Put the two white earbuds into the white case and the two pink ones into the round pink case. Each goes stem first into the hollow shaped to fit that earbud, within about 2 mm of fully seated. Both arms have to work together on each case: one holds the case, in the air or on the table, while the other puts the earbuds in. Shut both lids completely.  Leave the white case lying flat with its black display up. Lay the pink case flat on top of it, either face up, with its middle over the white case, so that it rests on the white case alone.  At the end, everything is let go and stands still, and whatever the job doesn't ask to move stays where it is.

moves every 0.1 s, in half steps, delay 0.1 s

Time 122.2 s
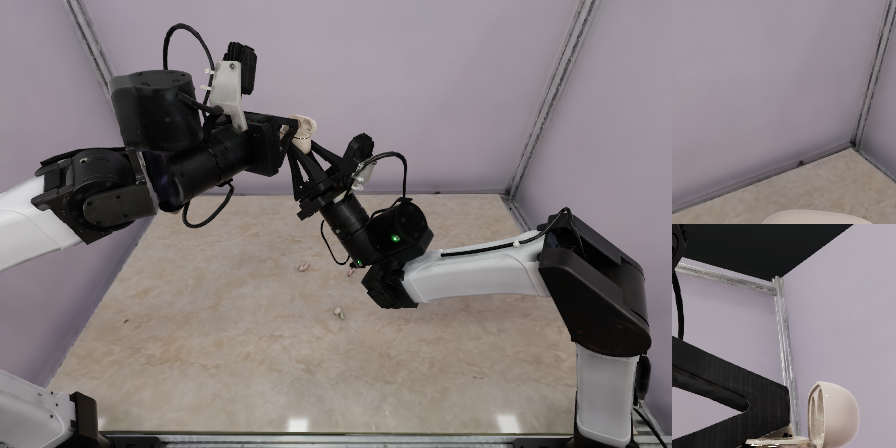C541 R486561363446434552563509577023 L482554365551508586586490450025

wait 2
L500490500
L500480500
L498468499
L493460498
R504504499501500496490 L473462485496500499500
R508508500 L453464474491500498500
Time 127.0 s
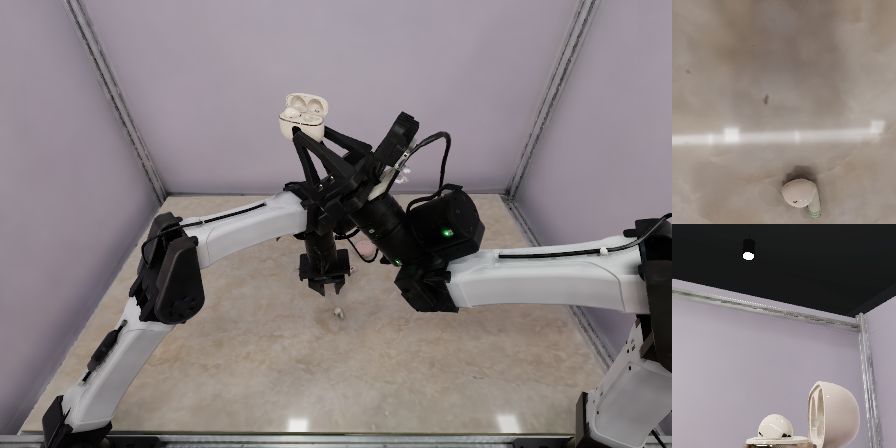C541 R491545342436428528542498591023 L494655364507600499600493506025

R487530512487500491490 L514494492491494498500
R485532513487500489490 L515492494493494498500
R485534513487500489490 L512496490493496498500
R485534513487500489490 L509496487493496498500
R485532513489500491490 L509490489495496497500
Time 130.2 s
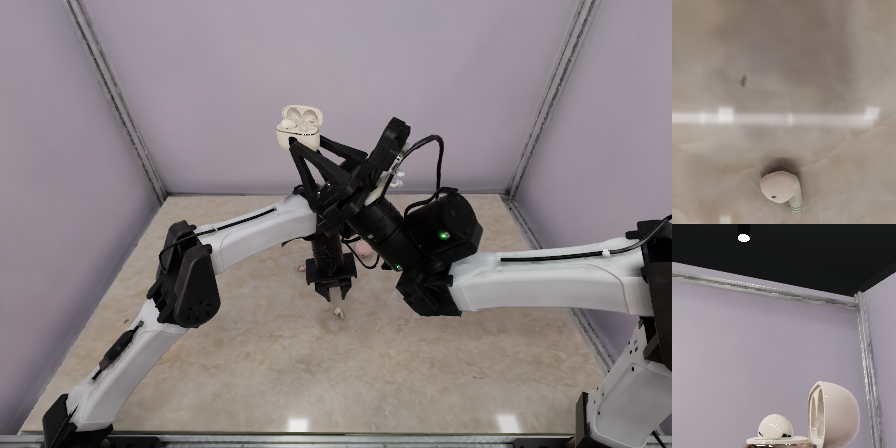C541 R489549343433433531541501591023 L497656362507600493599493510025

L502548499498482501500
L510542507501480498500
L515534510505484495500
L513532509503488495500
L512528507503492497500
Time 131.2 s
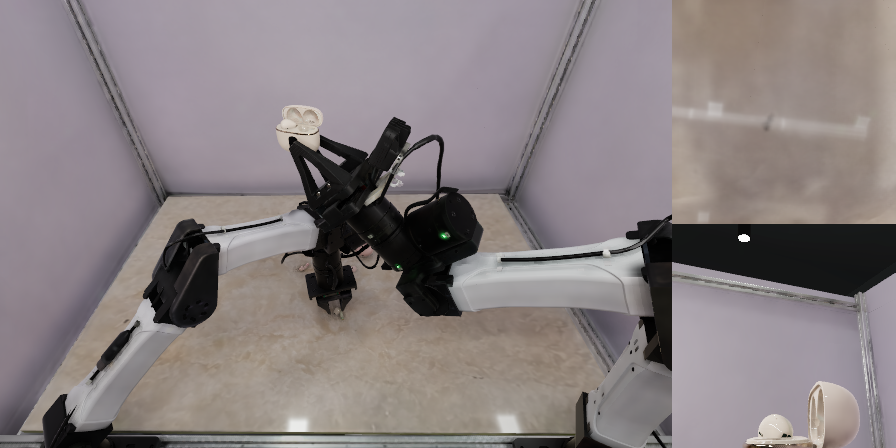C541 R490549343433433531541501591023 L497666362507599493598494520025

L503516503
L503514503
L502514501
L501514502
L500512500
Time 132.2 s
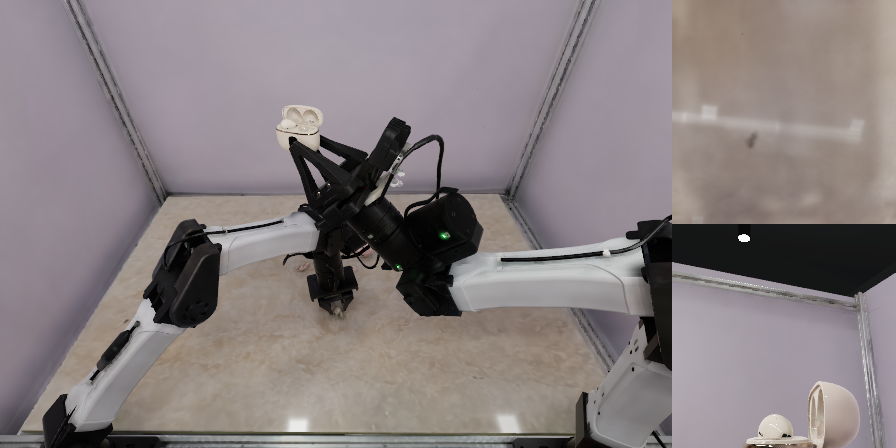C541 R490549343433433531541501591023 L498667362508599494598493521025

L498506499
L498506499
L498506499
L498506499
L498506499
L498504499
L498504499
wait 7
L500502500500500500485
L500502500500500500485
L500502500500500500490
L500502500500500500493
L500502500500500500493
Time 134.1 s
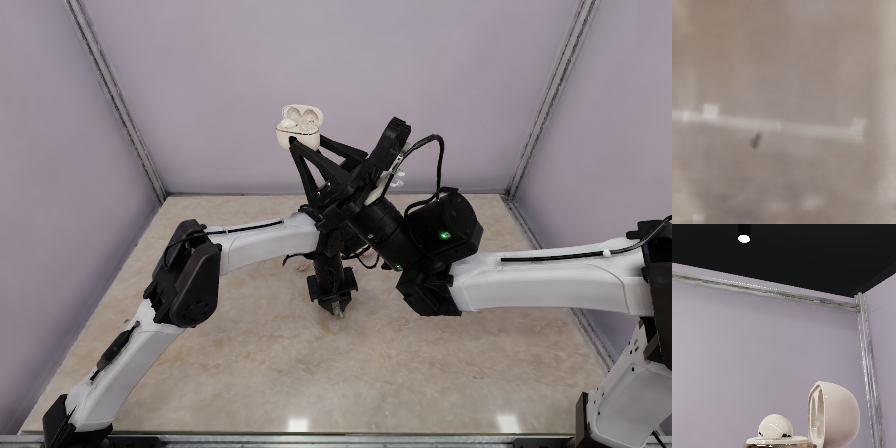C541 R490549343433433531541501591023 L498668362508599494598493521017

L500502500500500500493
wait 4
L497482497
L493464496
L484440494504502499490
L478414496509504495490
R498500501 L469388501518508491490
L465362508527510486490
L470352519534514482490
R497504503 L473350529540516480490
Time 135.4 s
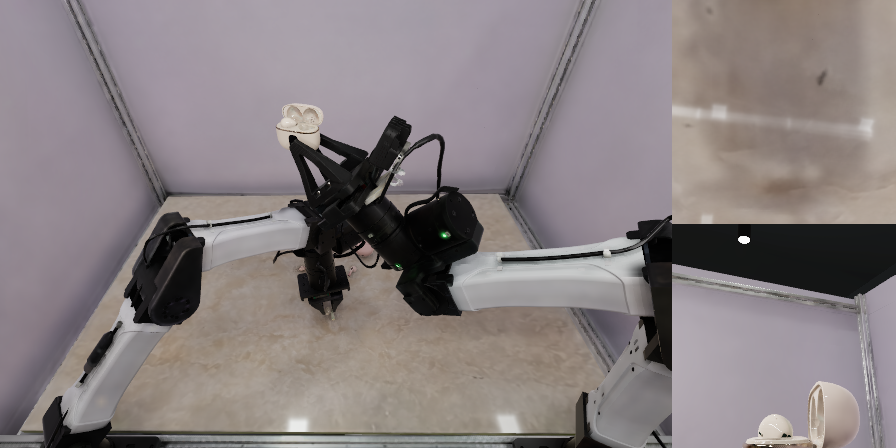C541 R490548343433432531541501591023 L492658359508600497598493518017

R497504503498500501490 L474360532543516482490
R495504504 L469370530543516484490
R495504504 L469370530545516483490
R495506504 L467364530547516482490
R495508505 L468362532549516484490
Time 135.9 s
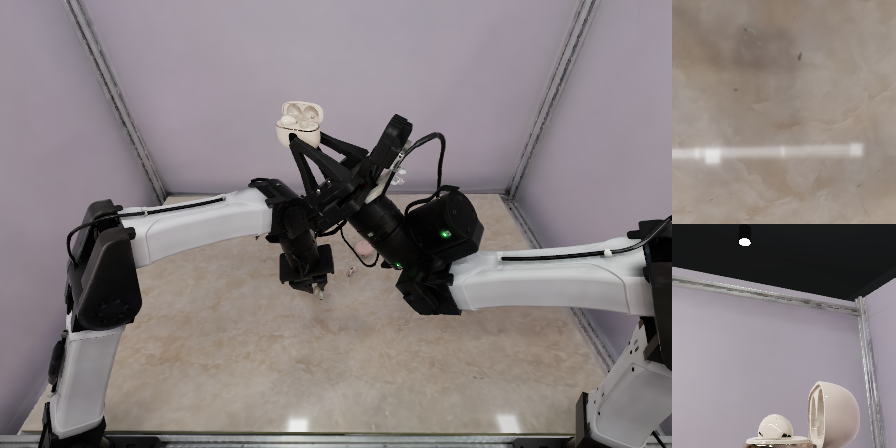C541 R490548343433432531541501591023 L487642360515598513598484508017

R496510507 L467360530549514484490
R496510507496502501490 L464362527550514486490
R496510509 L465366522549514488490
R496510509 L464366519551512488490
R496510509 L465364516551512490490
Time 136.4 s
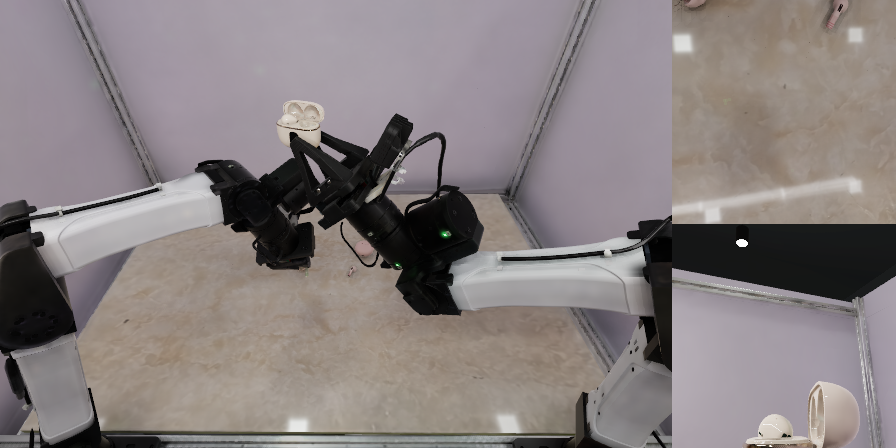C541 R490548343434432532542502591023 L481625361522592532597478496017

R498510507496502501490 L466368512549512490490
R498508509 L467364509551510490490
R501510510 L468366503552510492490
R498510509 L470368496550510492490
R499512511498502501490 L473366491552512492490
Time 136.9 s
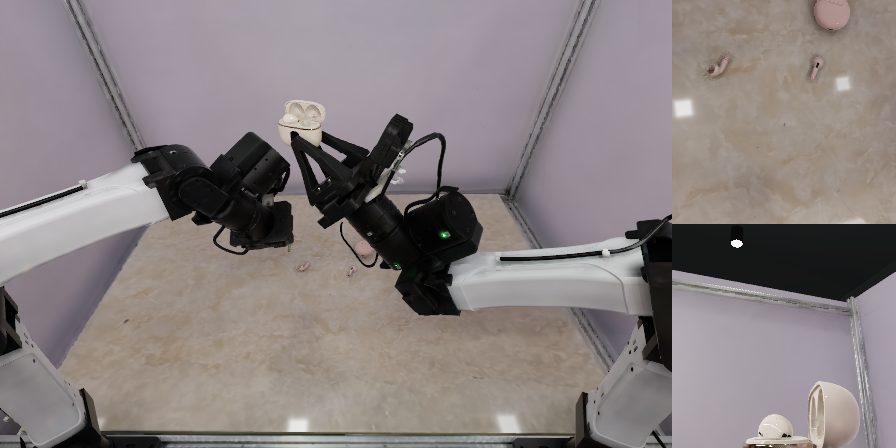C541 R490548344435432533543503590023 L475608361528582550596477485017

R499514513 L472364489552510492490
R500514515496504501490 L471368487552510492490
R499516517 L473364485551508490490
R499516517 L474366482551508490490
R497518518498504501490 L474366480549508490490
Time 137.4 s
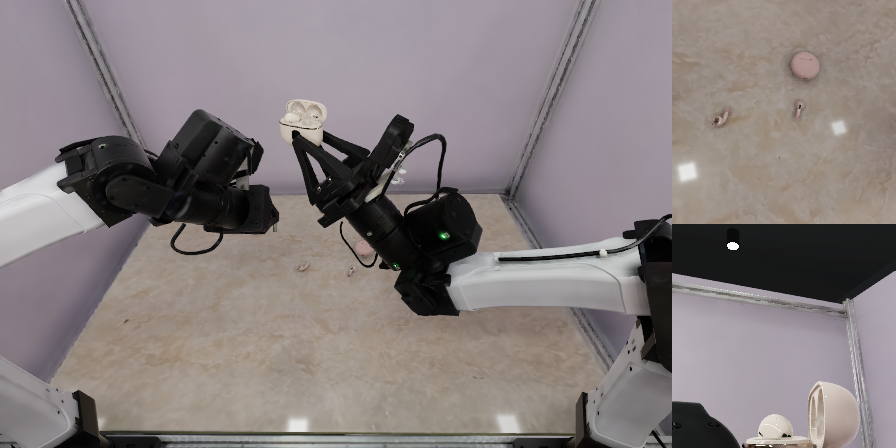C541 R490548344436431534544504590023 L471590357534568565594479473017

R495518520 L475366478549508490490
R496518522496506501490 L476364476551508488490
R496516522 L478360473551506488490
R492514523 L481354470552506485490
R488514522 L482352472551506483490
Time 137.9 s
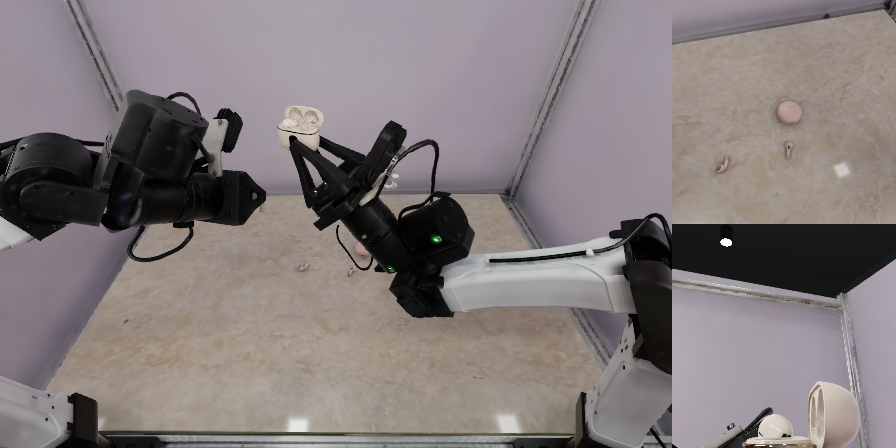C541 R489550346436432536545505589023 L470575351541552575591484462017

R484516523499504502490 L484348473551506481490
R476522526 L487338477550504479490
R470524527499502502490 L490330478552504477490
R477518521 L485358485542500478490
R476518519 L486366487540500478490
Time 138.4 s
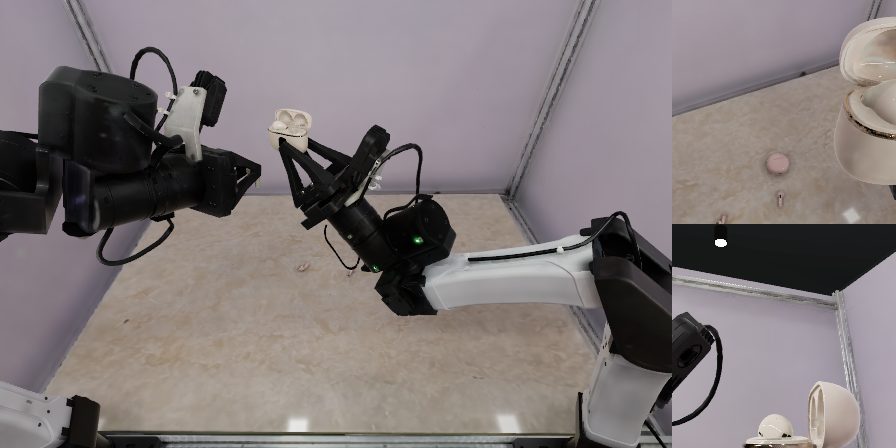C541 R484553349438431538546506588023 L472557345549531581587492451017

R478516517 L491368492540500480490
R475512515501500504490 L500352492544502479490
R479514512 L502358499540500478490
R486516508 L507380509534498482490
R493512506 L507416517525496485490
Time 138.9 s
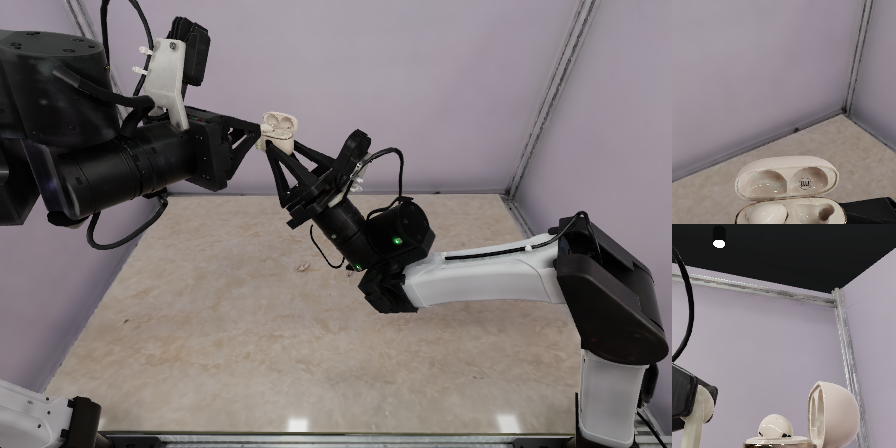C541 R480555352438431538546507588023 L475544345552516584585496448017

R499504502 L506438521520496488490
R499504502 L501446525515496487490
R499506502 L499448525513498486490
R497506503 L497452526510498485490
R497506503 L496456524510500485490
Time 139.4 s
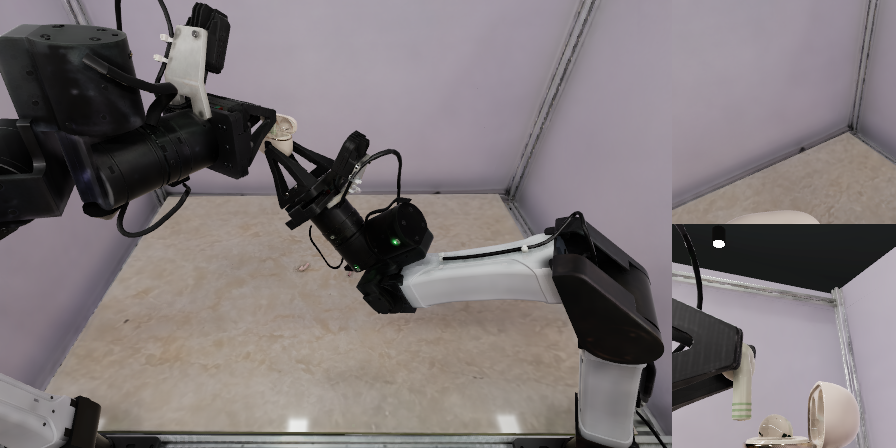C541 R480555352439430538546507588023 L479543348550512586586500449017

R497506503 L498460513510502485490
R499504502 L498466509511504487490
L497476505509504489490
L494480502509504489490
L489474499509502487490
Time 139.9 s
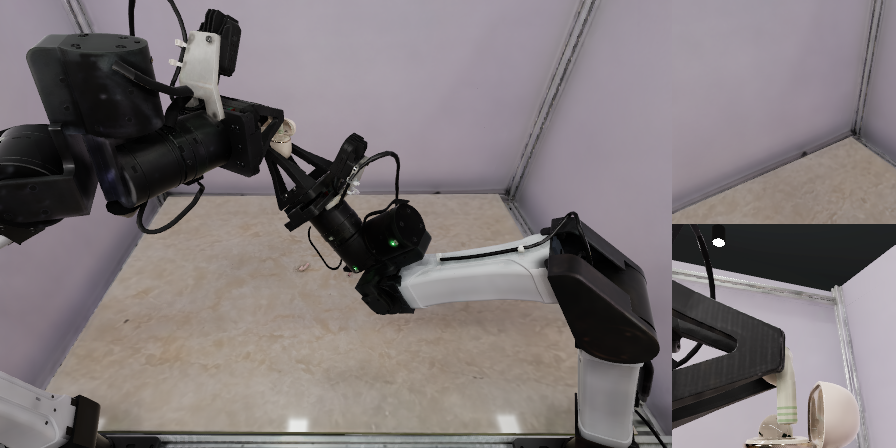C541 R480556352439431538546507588023 L481545351550511586586499450017

L484468496509502487490
L482470495509502487490
R502498499 L482474495507502490490
L482474495508502491490
L482474497507502494490
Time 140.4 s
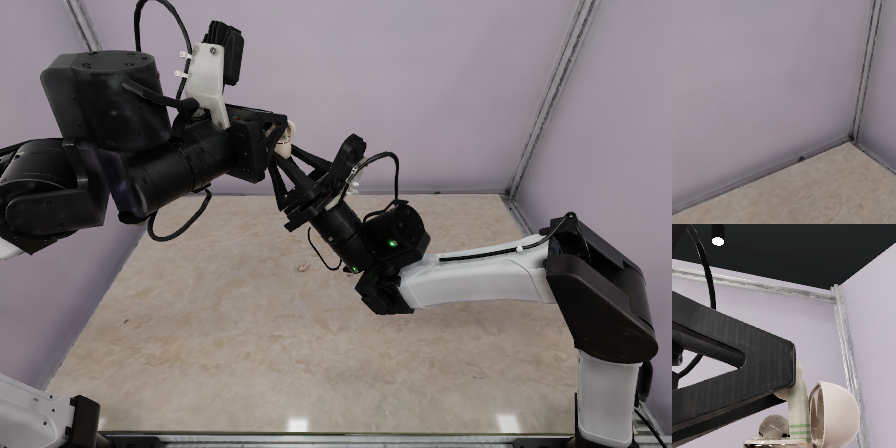C541 R479556352438431538546507588023 L481546352550508586586497450017

R502498499 L482474497507502494490
L484474496505502496490
R502498499 L484472496505502496490
L484472496505502496490
L484474496505502496490
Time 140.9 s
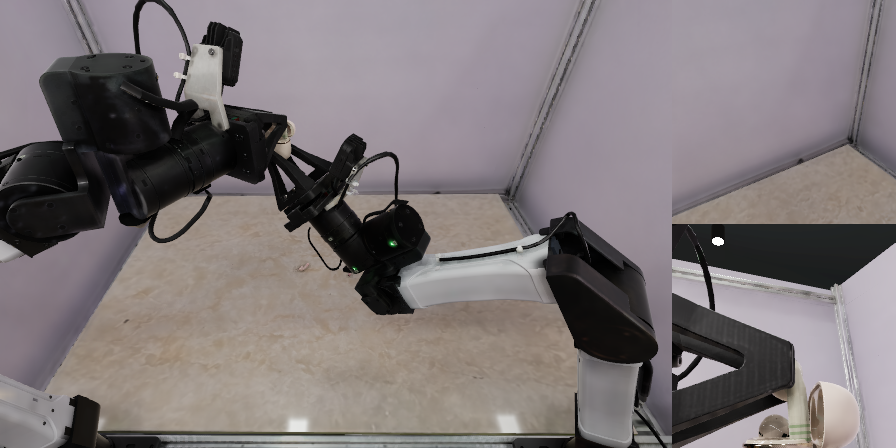C541 R479556352438431538546507588023 L481546352551508586586497449017

L484474496505502495490
L486476496505502495490
L491482496
L498488499
L502494501
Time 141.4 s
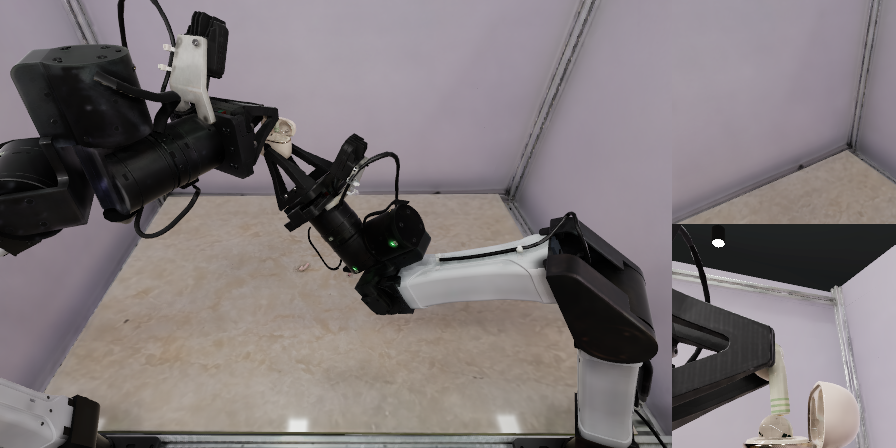C541 R480556352439430538546507588023 L479543351552505585586497448017

L504496501
L502496501
L502496501
L502496501
L502496501
L502498501
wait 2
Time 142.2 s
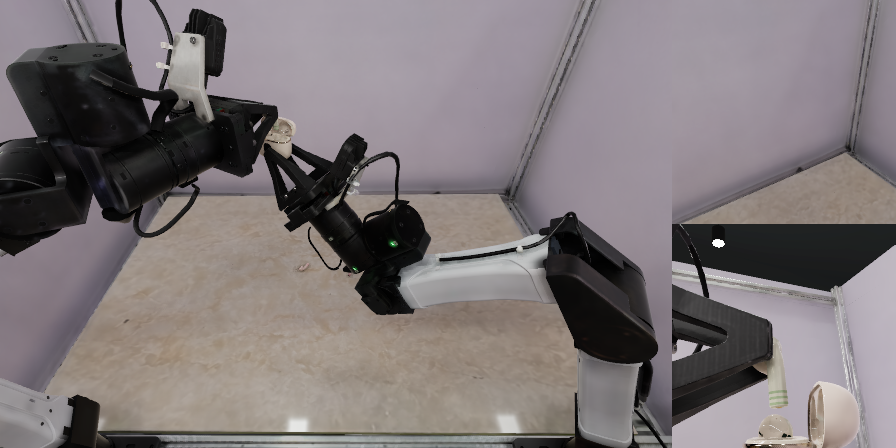C541 R480556352439430538546507588023 L479543351552504585585497448017

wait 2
L502504501
L502502501
hold
L502506499
L501508498
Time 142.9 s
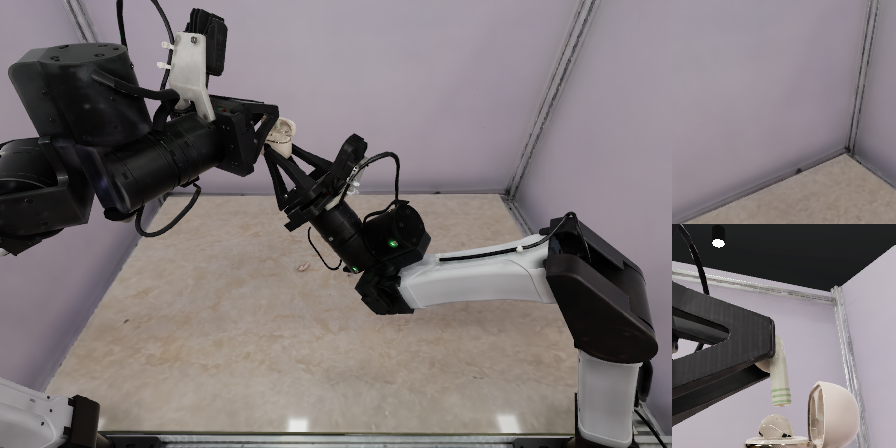C541 R480556352439430538546507588023 L479543351552504585585497448017

L499510498
L501514496498498501490
L499520498
L499526498
L498530501
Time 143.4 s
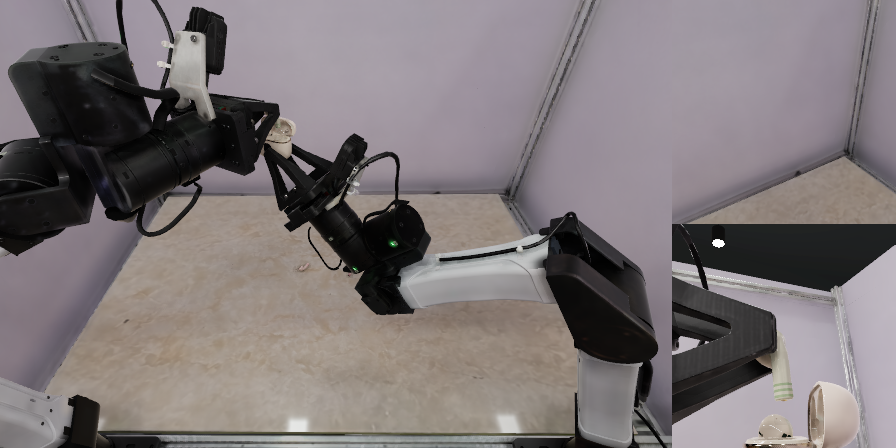C541 R480556352439430538546507588023 L480542351552504585585496448017

L498530499
L493520498
L491512496
L489508497
L488506495
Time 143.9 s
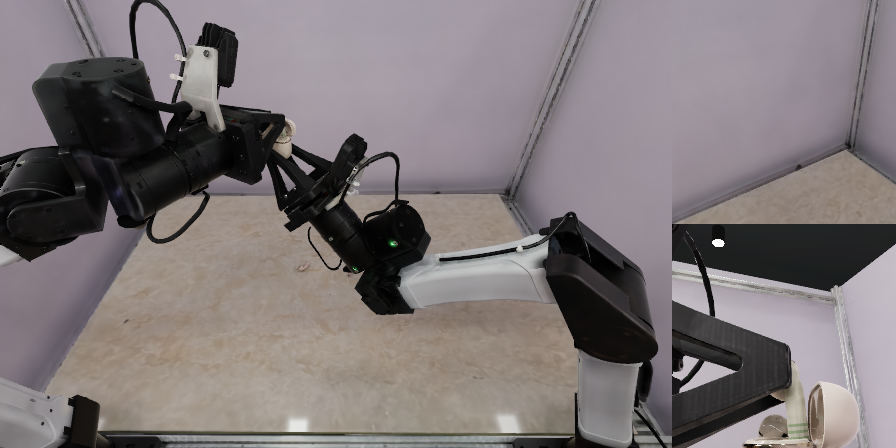C541 R480556352439431538546507588023 L481546352552505585585497448017

L488508495
L489506497
L491504498
R502498499 L498504499
R501498498 L500504500
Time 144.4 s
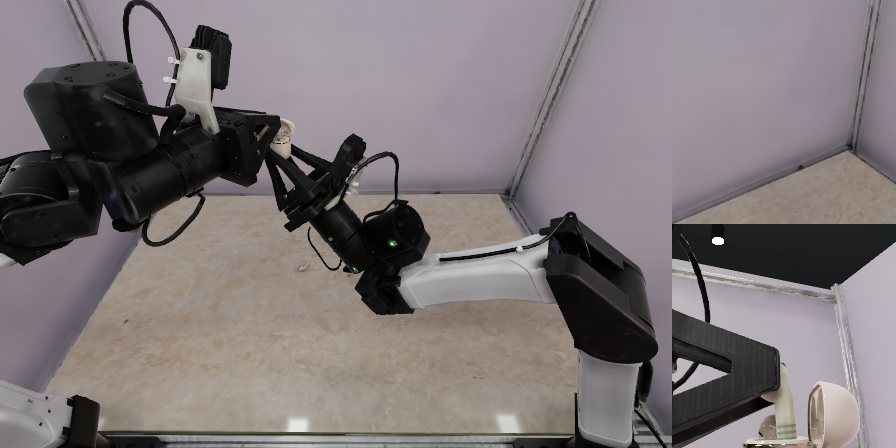C541 R479556352438431538546507588023 L479546351551505586586497449017

R504498499 L502504499
R502498499 L501504498
L501504498
L501504498
hold
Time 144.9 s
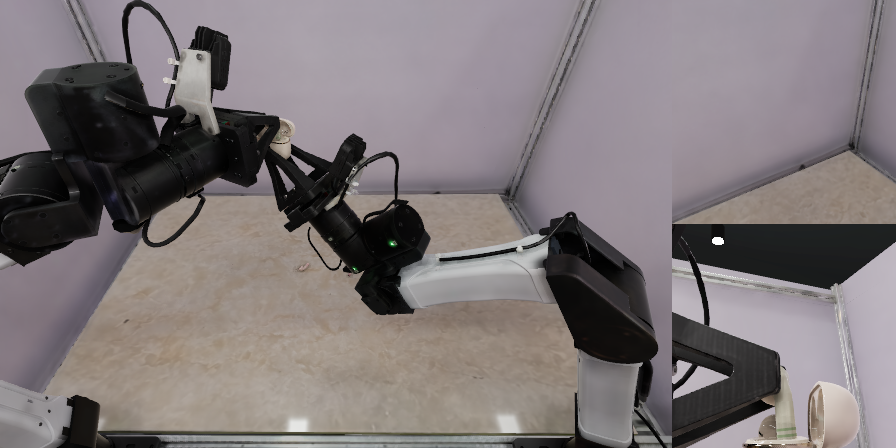C541 R479556352438431538546507588023 L479547351551505586586496449017

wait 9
L504500499
L506500498
L510500497
L512500499
L512500499
L513502502
L511504503
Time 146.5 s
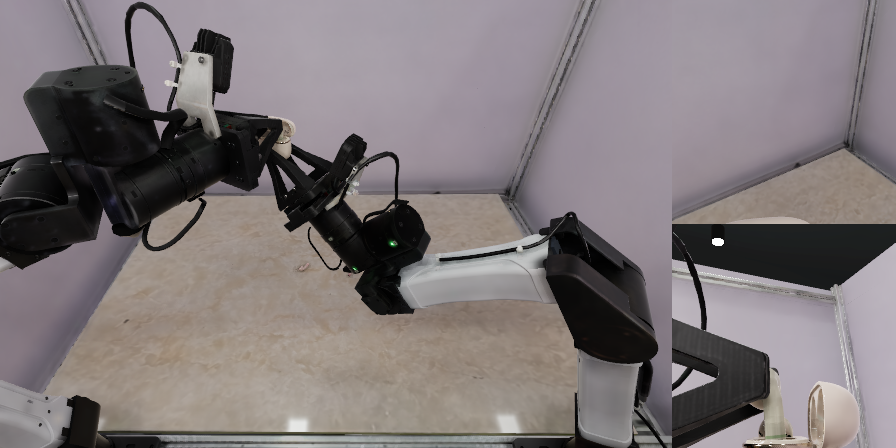C541 R479556352439431538546507588023 L480547350552505585585497448017

L510506506
L510508507
L510510507
L512512507
L512514507
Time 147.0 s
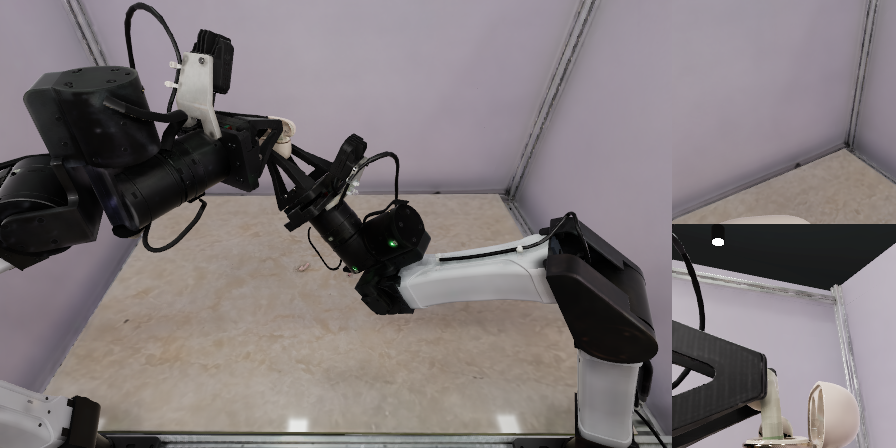C541 R480556352439431538546507588023 L480547350552505585586496448017

L509516508
L506514507
L504512507
L500512508
L498512509
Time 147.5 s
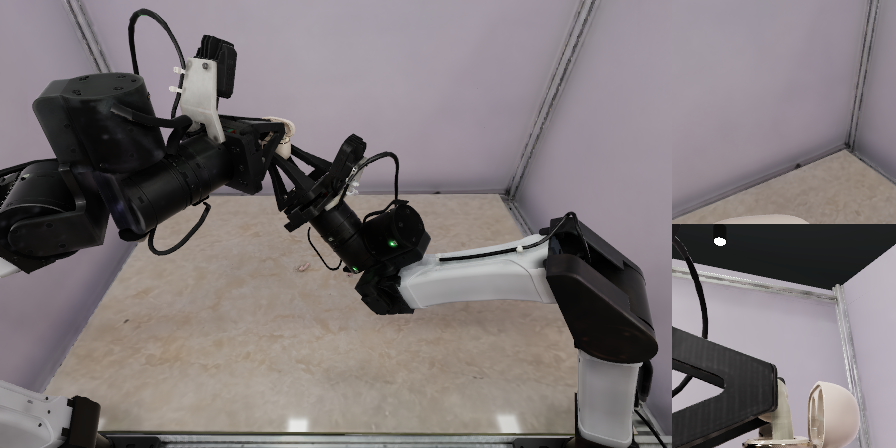C541 R479556352438431537546507589023 L481548350551504586586496449017

L496512509
L498510509
L500510506
L502510506
L500510506
L500510506
L502510506
L502510506
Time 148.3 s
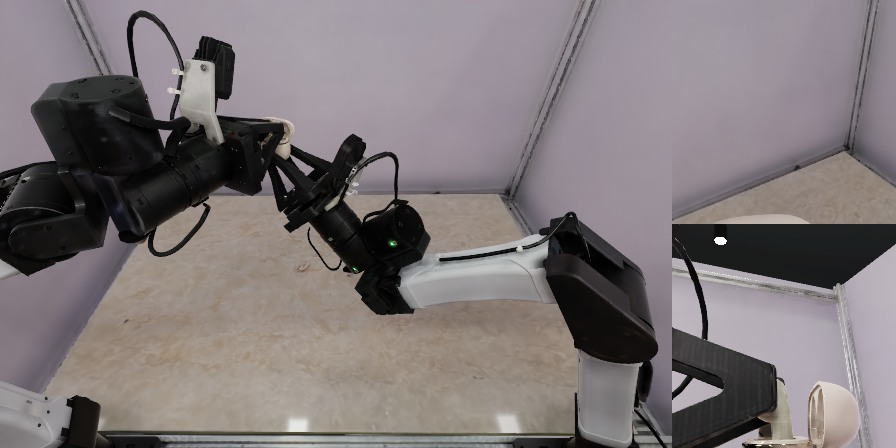C541 R479556352438431537546506589023 L480548350551504586586496449017

L502510506
L501510504
L501510504
R501498498 L501508502
R503496497 L502508501
R503496497 L502506501
R503496497 L502506501
R503496497 L502506501
R503496497 L502506501
R504496499 L502506501
R504496499 L502506501
R503494497 L502506501
R503496497 L502504501
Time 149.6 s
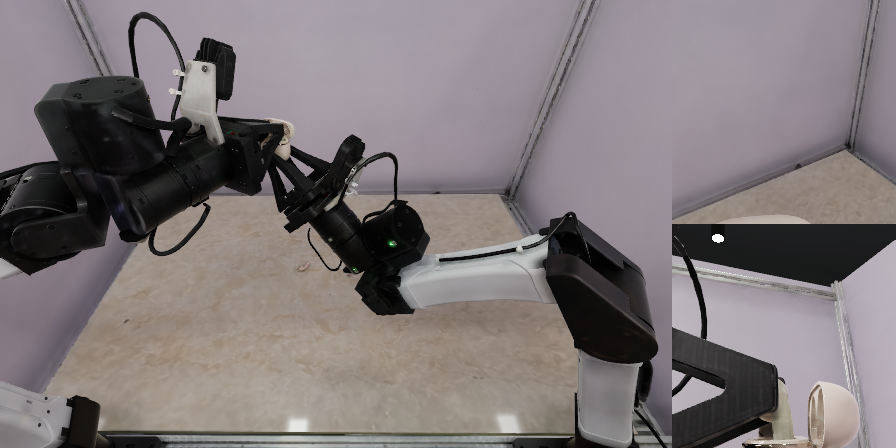C541 R479557352438432538546507588023 L480548351551504586586496449017

R501494498 L502504499
R503494497 L502504499
R503494497
R501494498 L502504499
R503494497
R503494497 L504502499
R503494497 L506502498
R504494499 L508500498
R502496499 L510500497
R504496499 L512498497
R503494497 L512496499
R501496498 L513496496
R501496498 L513494494
R501496498 L510498493
L507492494
R497498497 L505494495
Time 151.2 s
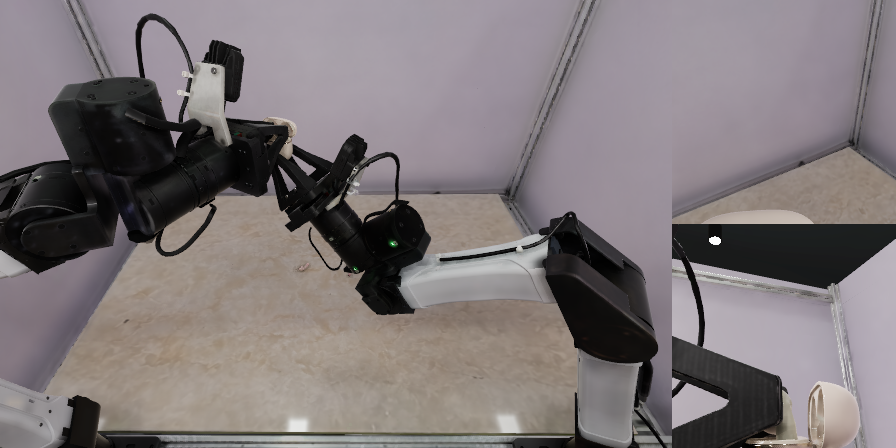C541 R480557353439431539547507588023 L481549351550505586586497450017

L507494494
L507494494
L507494494
L507496494
L507494494
L505496495
L505494496
L503496497
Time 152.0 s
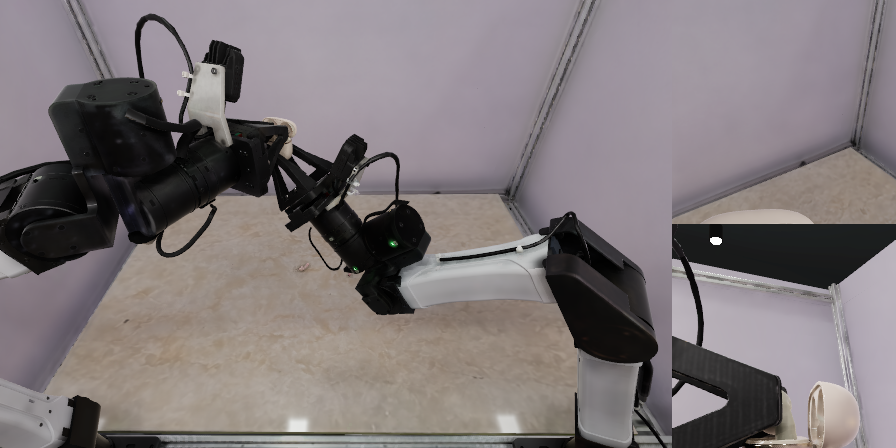C541 R480557353439431538547507588023 L481549351550505587587497451017

L503494497
L501496498
L501496498
L501496498
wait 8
L497500503
L493500504
L487500506
L483502507
L485502506
L487502504
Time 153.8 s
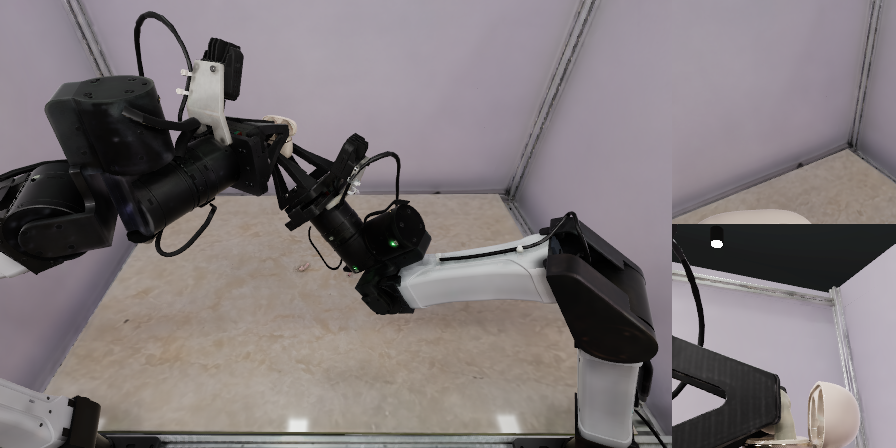C541 R480556352439430538547507588023 L482548350551505586586496449017

R499504502 L487504504
R499506502 L487506504
R499506502 L487506504
R499506502 L487506504
R499504502 L488504503
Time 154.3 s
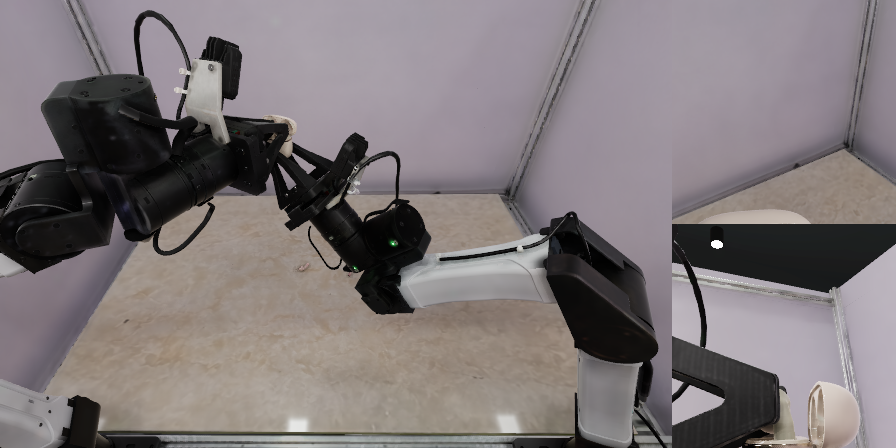C541 R480556352439431538547507588023 L481548350552505585585496448017

L490502503
L493500504
L493500504
L495500504
L495498504
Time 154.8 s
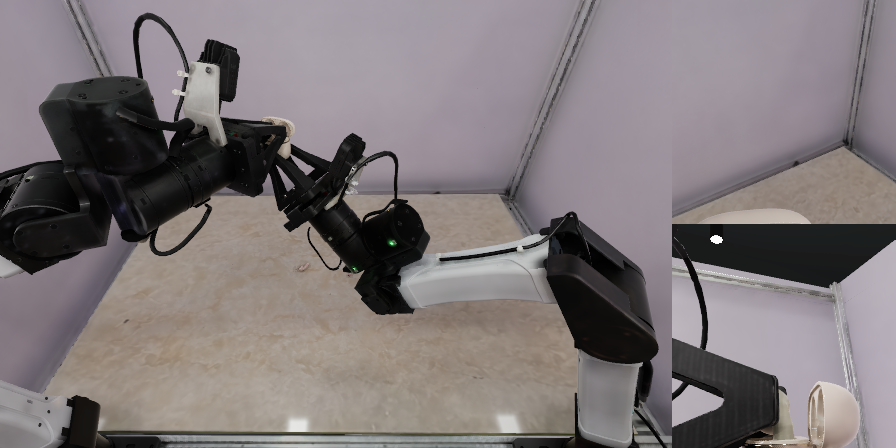C541 R479557352438432538547507588023 L481549351552505585585497448017

R504498499 L494498502
R504498499 L494498502
R504498499 L497498503
R504498499 L496498501
R504498499 L496498501
R504498499 L496498501
R504500499
R504498499
R504498499
R504498499
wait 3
L498500501500500500514
L499500502500500500508
L498498501500500500506
hold
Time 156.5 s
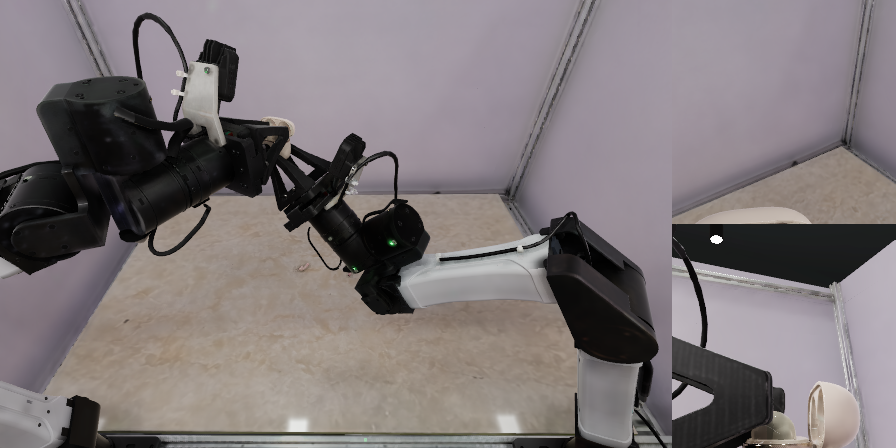C541 R479556352438431538547507588023 L481549350553505585585496447026

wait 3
L497488503
L497476503
L496464501
L494452502
R505508495497494497490 L491458492502504499500
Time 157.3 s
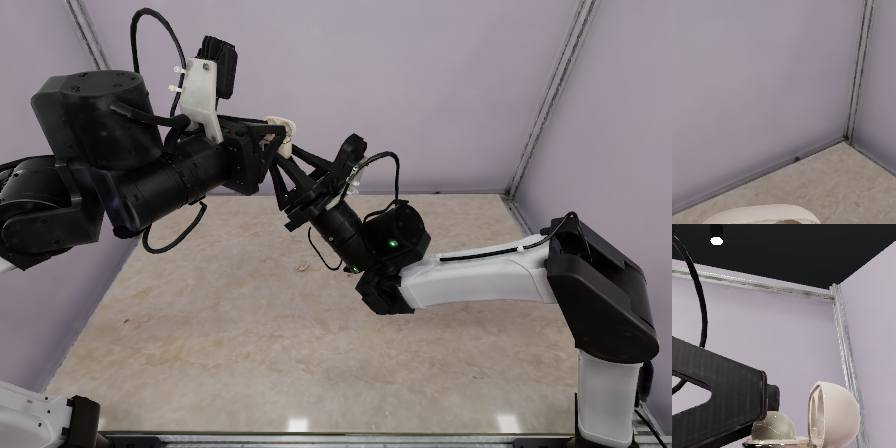C541 R480556352439431538547507588023 L480548350553507585585498447024

R504524491493490491490 L485472483503508503500
R500560485483478478490 L491504476506524513500
R498586480476466467490 L492524471508536521500
R501596475470458461490 L488540472510542526500
R503594468468452461490 L489546476512546528500
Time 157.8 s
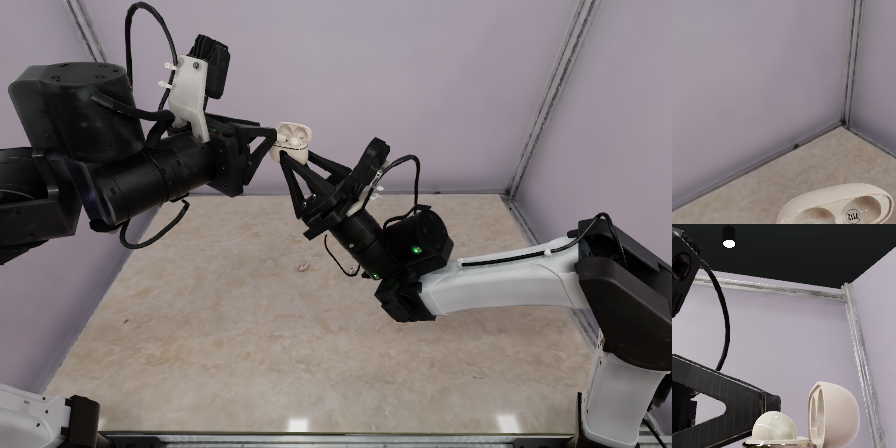C541 R487557345434433532536509593023 L474551350556513582582506443024

R495608476463452457490 L509546466514556527484
R484634486457452450490 L521550463514560527484
R473654493453452445490 L526550461516564527490
R472660496451454443490 L526550461515566525500
R476658496449454446490 L529550463517568522500
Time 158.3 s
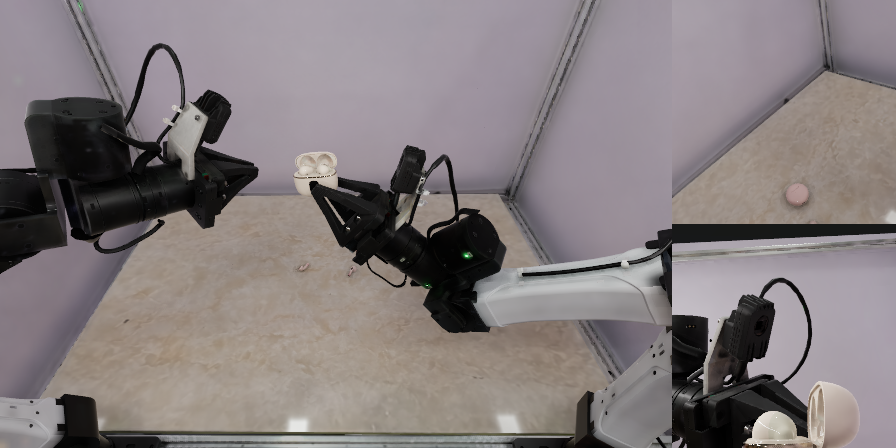C541 R495565337418445519512517598023 L471567350568526568565522427007

R480656497448452448490 L529550463518570520500
R483656499448452448490 L535552463521574517500
R484656501448452450490 L537552462523576514500
R483654499448450450490 L543550463526578509500
R484650496448450450490 L550546465526580505500
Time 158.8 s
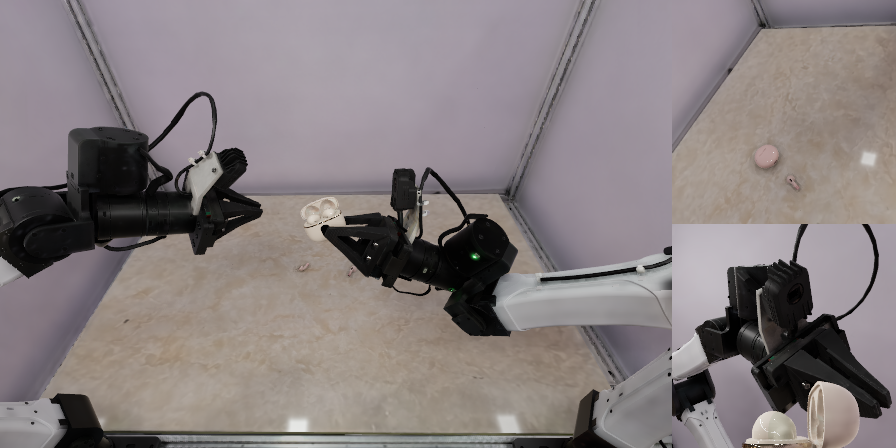C541 R497578334408461505492531595023 L470583350579538549539531413007

R482650495448450450490 L557548467525580499500
R478656496447450446490 L559548467524580495500
R476658494445452445490 L559544460524578489500
R479650491445454445490 L558538456523576485500
R480640489443456446490 L557534453522574481500
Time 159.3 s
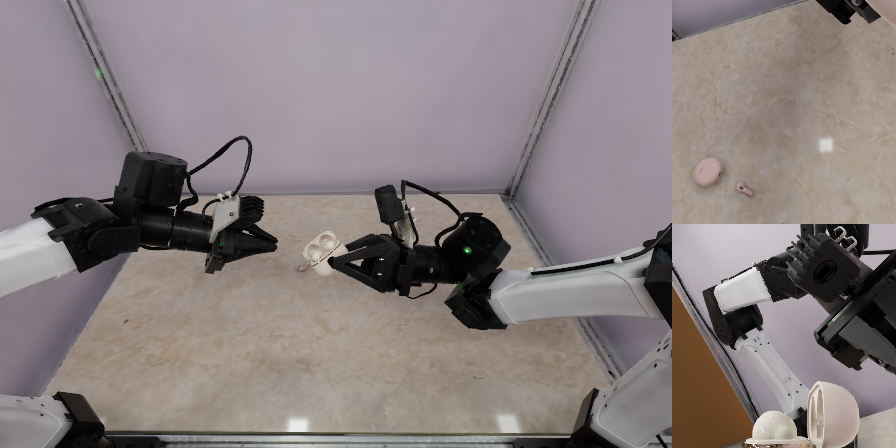C541 R498591331404476483473548584023 L474600347588544521505535406007

R480632487442458444490 L557532453519570480500
R481618493446464449490 L555530451516566477500
R481602499453472453490 L548526451512560478500
R483586507459480460490 L544518450512554476500
R482576511465488466490 L536500459510544476500
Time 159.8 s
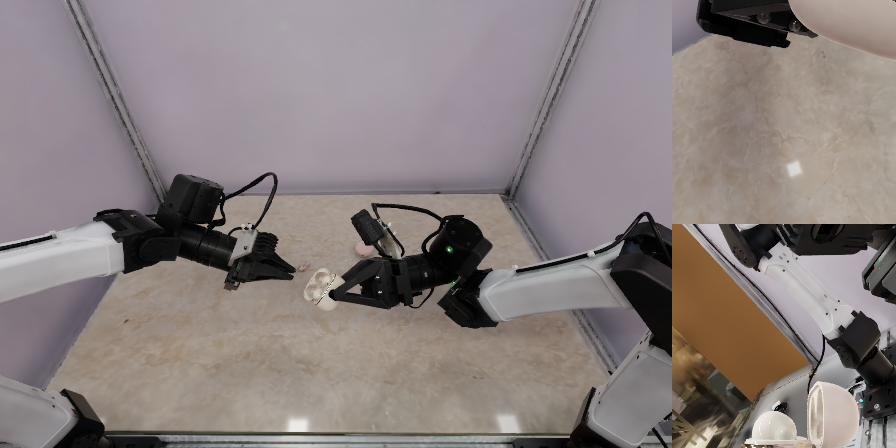C541 R498602325407489464466566567023 L480613343590542496479536409007

R482570518469494471490 L534494459510538476500
R481568522471498473490 L534492459508536477500
R482564524474500474490 L532494460507536479500
R482560524477502477490 L531496462505534482500
R482558524477502477490 L527494463505532482500
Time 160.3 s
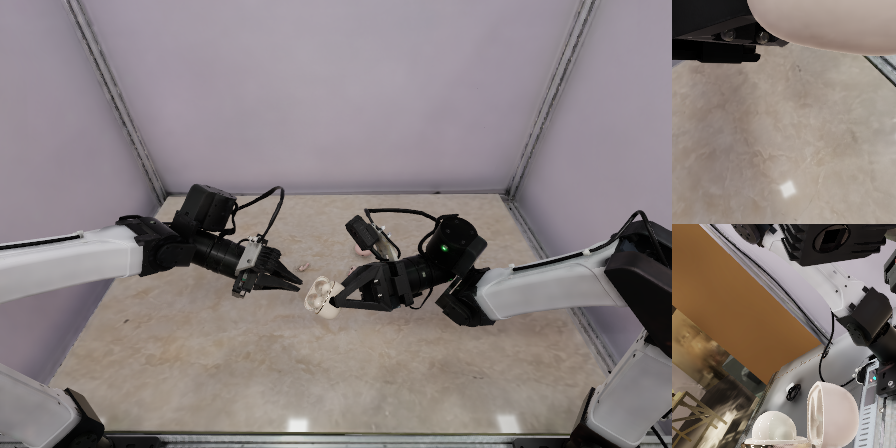C541 R498604324409491459466571562023 L483617340591539486470538413007

R484556523479504479490 L527492463503530480500
R488544516482502482490 L527490463503530480500
R493526510488502487490 L528492465503528480500
R495512505494502493490 L524488466503526482500
R499506502 L520484469503524482500
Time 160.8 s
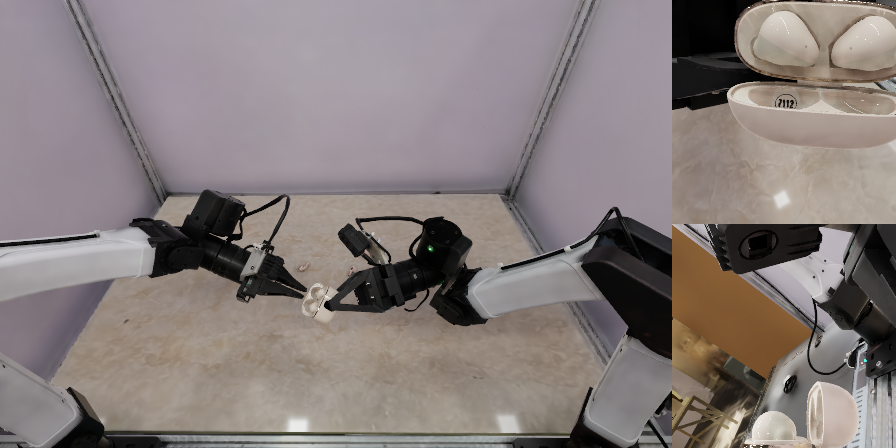C541 R496610326408496460473578556023 L485620339590538481465538414007

L519480472503522482500
L519480472503520482500
L517480472502520485500
L518480474502520485500
L516482475500518485500
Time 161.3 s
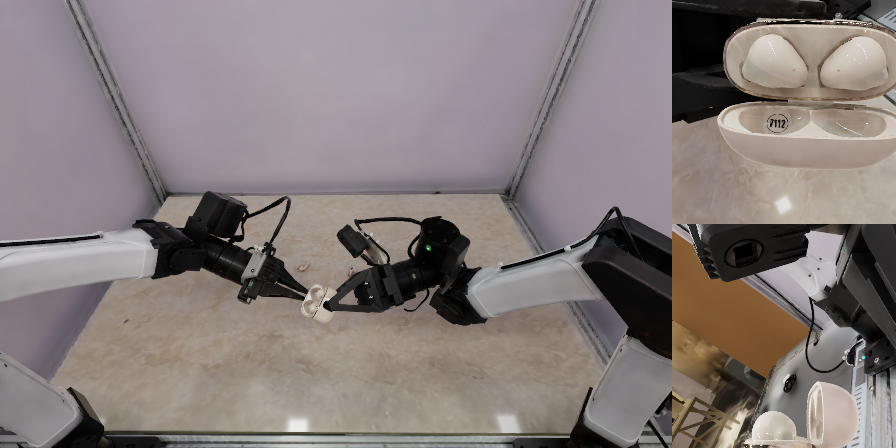C541 R496611327408497461474580555023 L486620338590537478463540416007

L512482482501514487500
L506482490502508491500
L503488495500504494500
L499494498
L500496500
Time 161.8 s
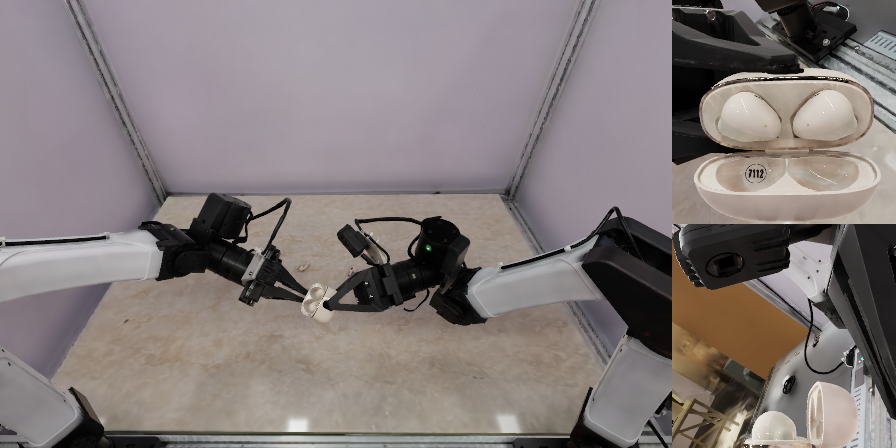C541 R496611327408497461474580555023 L487618335591531472460543419007

hold
hold
hold
L503502497
L509502493
L514502490
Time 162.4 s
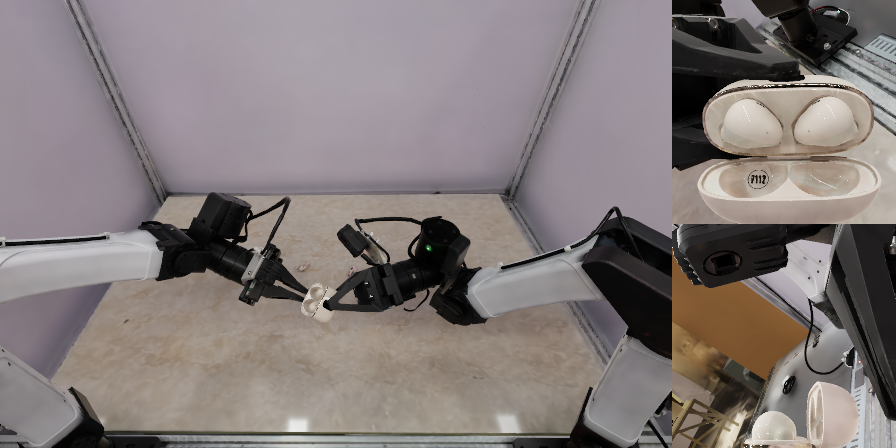C541 R496611327408497461474579555023 L488617335591531471460543419007

L516504491
L515506494497496503500
L514508498497494505500
L508504500497492505500
L506498498497492505500
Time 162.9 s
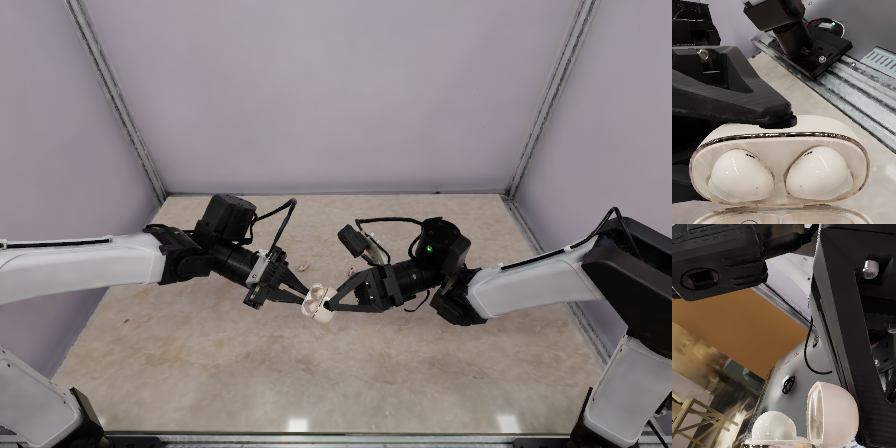C541 R496611327408496461473579555023 L490616332590530469459543420007

L501492496499494504500
L500484494501494504500
L497478490
L495470489
L494464485
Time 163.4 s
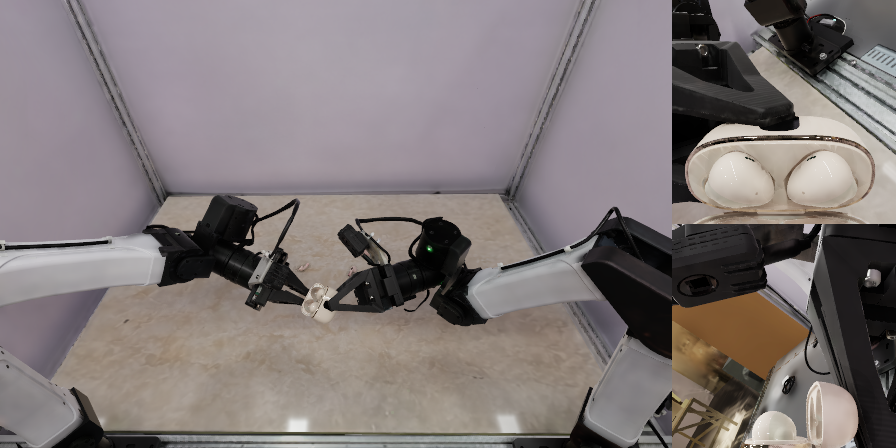C541 R496610327408496461473579556023 L491616331590531470459542419007

L494462485
L495468491
L497474497
L499480502
L499482504
